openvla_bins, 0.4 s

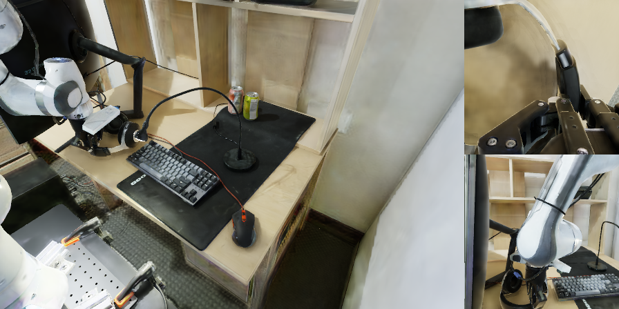R -523 -13 920, -7 74 67, -31 62 -72, 15. Camera 628, 0 -76 -65

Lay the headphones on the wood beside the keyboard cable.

129 130 127 127 128 128 15
